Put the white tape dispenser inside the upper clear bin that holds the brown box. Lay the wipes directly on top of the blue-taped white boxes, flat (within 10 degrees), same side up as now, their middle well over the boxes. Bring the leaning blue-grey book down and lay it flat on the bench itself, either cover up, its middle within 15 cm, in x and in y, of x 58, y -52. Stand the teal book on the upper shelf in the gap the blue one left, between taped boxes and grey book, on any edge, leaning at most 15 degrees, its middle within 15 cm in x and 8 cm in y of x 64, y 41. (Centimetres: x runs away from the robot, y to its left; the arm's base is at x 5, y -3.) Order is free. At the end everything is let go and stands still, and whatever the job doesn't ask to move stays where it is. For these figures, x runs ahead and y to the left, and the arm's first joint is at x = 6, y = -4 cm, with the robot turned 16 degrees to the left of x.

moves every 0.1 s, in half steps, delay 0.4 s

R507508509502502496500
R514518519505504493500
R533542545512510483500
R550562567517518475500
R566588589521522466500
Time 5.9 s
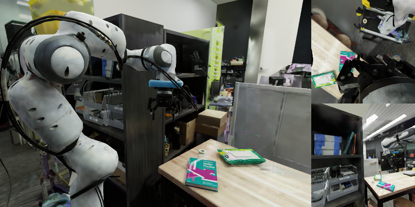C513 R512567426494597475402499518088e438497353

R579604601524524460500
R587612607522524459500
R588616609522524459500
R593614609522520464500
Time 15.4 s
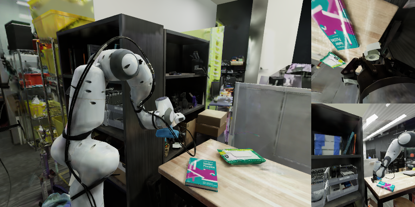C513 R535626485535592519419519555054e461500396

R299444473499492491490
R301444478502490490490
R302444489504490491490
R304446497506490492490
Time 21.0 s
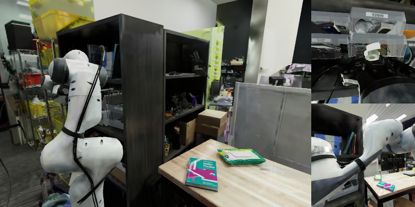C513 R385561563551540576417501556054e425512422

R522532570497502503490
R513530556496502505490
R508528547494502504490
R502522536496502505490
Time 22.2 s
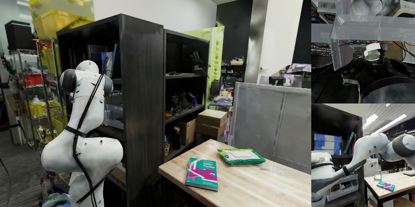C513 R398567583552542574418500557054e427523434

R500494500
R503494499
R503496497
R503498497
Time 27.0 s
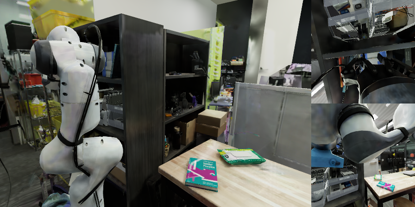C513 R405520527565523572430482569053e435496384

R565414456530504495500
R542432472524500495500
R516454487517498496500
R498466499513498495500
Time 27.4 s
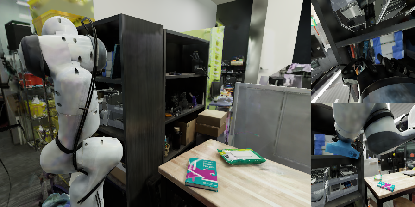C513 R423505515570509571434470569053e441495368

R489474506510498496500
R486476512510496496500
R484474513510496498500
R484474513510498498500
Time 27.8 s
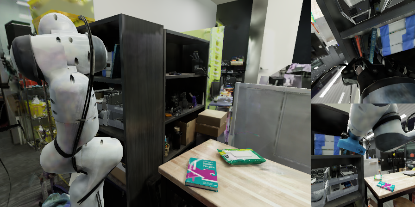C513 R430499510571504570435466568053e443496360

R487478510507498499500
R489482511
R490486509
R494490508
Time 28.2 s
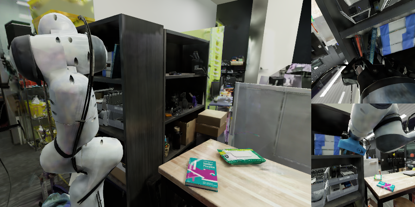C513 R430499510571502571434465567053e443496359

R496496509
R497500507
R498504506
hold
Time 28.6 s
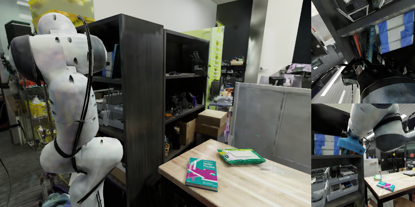C513 R429496510570500571434464565053e443496359

hold
hold
R502498496
R502498496
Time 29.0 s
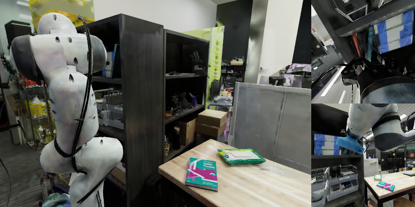C513 R428496511570500571434464565053e442496360

R502500496
R502500496
R502500496
R502500496
R502500496
R507500503
R512500507
R523500523
R533500536
R541500552
R547502563
R547502568
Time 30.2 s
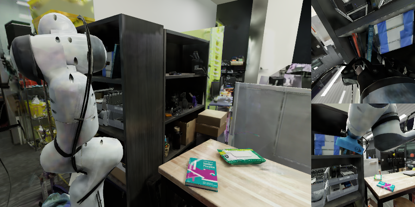C513 R429496512571500571434464566053e442495361

R545502567
R539502562
R533502555
R522502544
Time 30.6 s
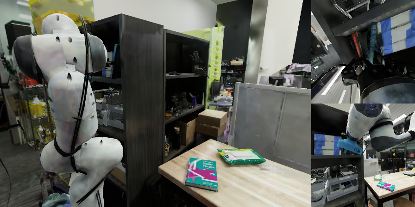C513 R436496518571500570435465567053e442495364

R514502534
R504500526
R498500519
R497500516
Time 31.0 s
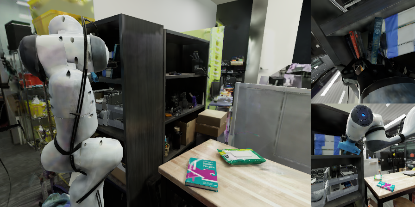C513 R443496524572500570435465567053e442495367

R498502514
R498502514504496502460
R499502513502498501460
R499502508502498501460
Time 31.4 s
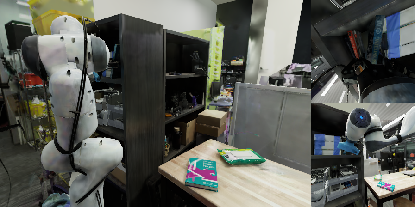C513 R443496525572500570435465567053e442495369

R498502506500498500460
R497500501500498500467
R498500499500500500475
R499500497500500500478
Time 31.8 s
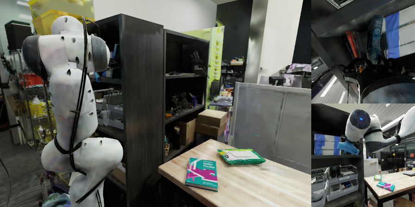C513 R443497527571500571434464566033e442495369

R499500497500500500478
R499500497500500500478
R499500497
R499500497
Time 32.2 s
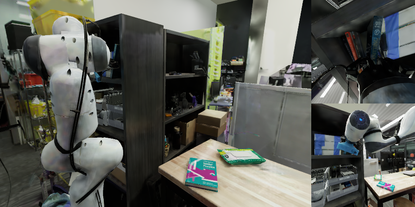C513 R443497527570500571434464566021e442495370

R497500497
R497500497
R499500497
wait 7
R497494497497500497490
R498488495493500495490
R497476488488502488490
R495462481480502481490
R484452465475502476490
R474444448474504474490
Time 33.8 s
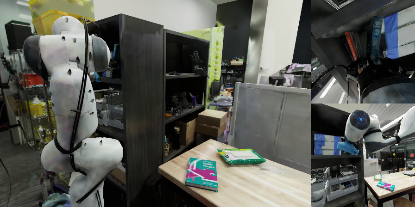C513 R443497527570500571433464565021e442495370

R460442426480504476490
R444446411483504480490
R435454398486504483490
R432464390487504484490
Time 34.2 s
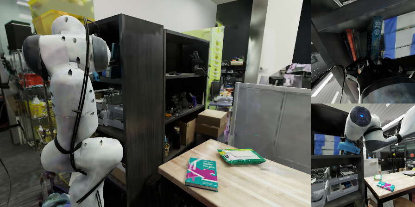C513 R439495525569501572430477567021e442495368

R428474382488504486490
R424478378490506487490
R427482382493506491490
R431484388497506492490
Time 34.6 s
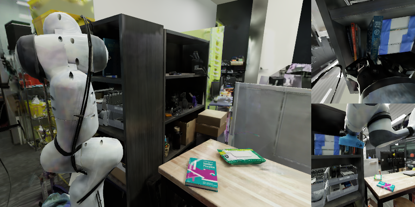C513 R428489514569501573428487568021e442495363

R451486412498504495490
R472488434498504495490
R496488459498506495490
R510486476498506495490
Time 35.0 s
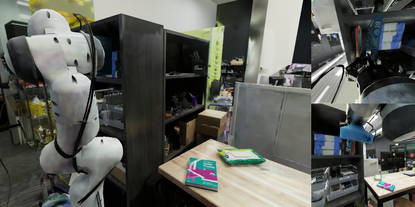C513 R413488499569501572428491569021e442496357

R517486486498506495490
R518486488498506495490
R516486487498506495490
R516486487498506495490
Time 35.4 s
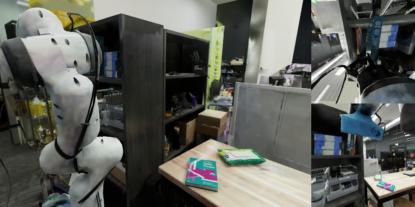C513 R407488492569501573428491568021e442497354

R513486490497504497490
R510488491
R506492496
R501496498
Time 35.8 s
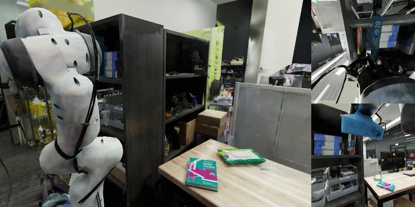C513 R408488491570500572428493569021e442497354

hold
R496502505
R498502506
R498500506
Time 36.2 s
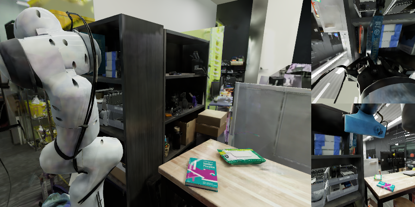C513 R410486490571500571429494570021e441497353

R498500506
R498500506
R498500506
R498500506
R498500506
R504504491496504498490
R510506476494508499490
R529514436486522498490
R545518400480536496490
R568524362475548498490
R586530339474556500490
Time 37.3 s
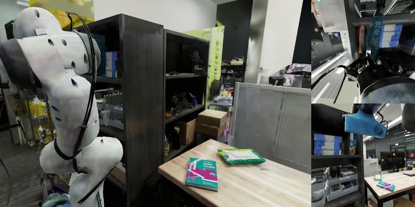C513 R410487490571501570430495571021e441498352

R609538338479560508490
R624546346484560513490
R643560368492558518490
R656570384498558521490
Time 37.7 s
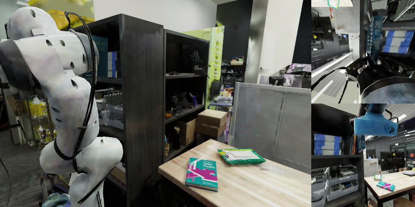C513 R418492474584509554445504584021e440498349

R670582407508554527490
R677590426515554530490
R682598445519550532490
R681602462523546532490
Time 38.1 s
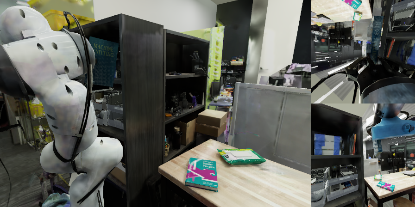C513 R433499457593520530468507594021e440500344

R677606482528540531490
R674608494531538530490
R669608502531538530490
R666608508529536528490
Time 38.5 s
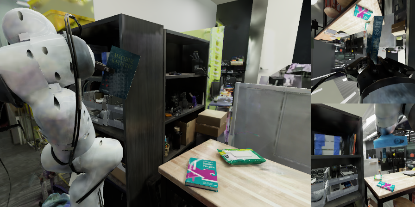C513 R461512448593537504497499600021e441503338

R662606513530536526490
R660606518529536523490
R659604524528536521490
R661602530528536516490
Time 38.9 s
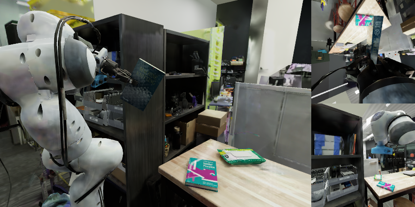C513 R488527450585552493517486598021e442503337

R664600529528536512490
R666594529527538509490
R668588524527538507490
R671584523526538505490
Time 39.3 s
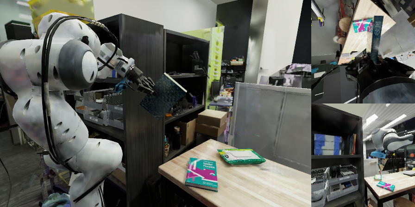C513 R513541452575565488536475590021e443501342

R673582513526538500490
R673580507525538498490
R673580493525538493490
R672580484525538491490
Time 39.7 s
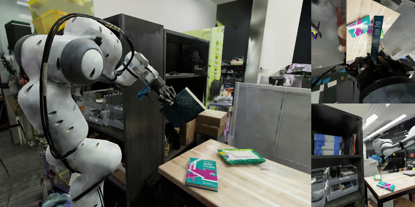C513 R538555454568572486553466578021e446497353

R670578468526534489490
R668578459527532488490
R664576442527530488490
R658574430527528488490
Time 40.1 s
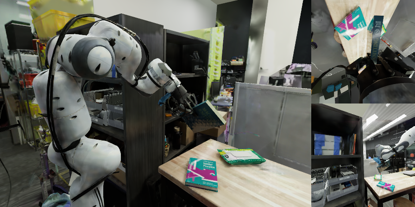C513 R564567451565574484565456561021e452496367

R648574418529526488490
R641574410531524489490
R627574402531522494490
R618574396532520496490
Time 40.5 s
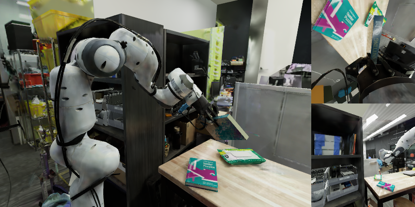C513 R589578441566573486571445544021e459497378

R604572394531516498490
R594568392529514499490
R579564397525512502490
R566560402523510503490
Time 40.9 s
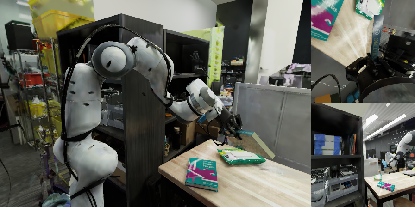C513 R609588424568573490572436527021e469500386

R551556411522508505490
R541552415521506507490
R529556427519506506490
R521562440515504504490
